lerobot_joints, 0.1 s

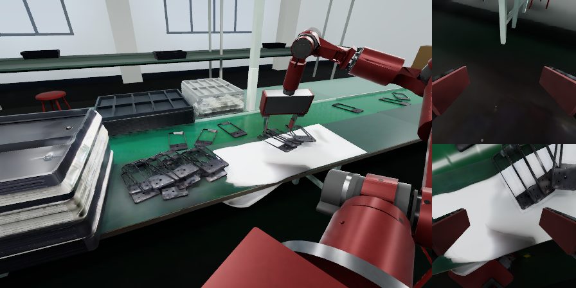R joints 77 26 -60 -89 103 96 54, 364 -717 127, 20 -19 -96, -69 -73 0, 92. L joints -80 -90 105 -102 16 45 -19, 575 406 -357, 75 -2 -66, -2 -100 1, 91. Torso joints 270. Base. Head -48 30. Camera 67 -39 457, 58 -64 -50, -74 -67 0
{"right_j1.pos": 77.4, "right_j2.pos": 26.2, "right_j3.pos": -60.0, "right_j4.pos": -89.5, "right_j5.pos": 103.1, "right_j6.pos": 95.7, "right_j7.pos": 53.7, "right_grip.pos": 100, "left_j1.pos": -80.3, "left_j2.pos": -89.8, "left_j3.pos": 104.8, "left_j4.pos": -101.7, "left_j5.pos": 16.4, "left_j6.pos": 45.1, "left_j7.pos": -19.3, "left_grip.pos": 99, "t1.pos": 270.1, "forward.pos": 0.0, "left.pos": 0.0, "turn_left.pos": 0.0, "pan.pos": -47.9, "tilt.pos": 29.9}

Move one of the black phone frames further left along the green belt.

{"right_j1.pos": 77.4, "right_j2.pos": 26.2, "right_j3.pos": -60.0, "right_j4.pos": -89.5, "right_j5.pos": 103.0, "right_j6.pos": 95.7, "right_j7.pos": 53.7, "right_grip.pos": 100, "left_j1.pos": -80.3, "left_j2.pos": -89.8, "left_j3.pos": 104.8, "left_j4.pos": -101.7, "left_j5.pos": 16.4, "left_j6.pos": 45.1, "left_j7.pos": -19.3, "left_grip.pos": 99, "t1.pos": 270.1, "forward.pos": 7.7, "left.pos": -1.6, "turn_left.pos": 1.2, "pan.pos": -47.8, "tilt.pos": 29.9}
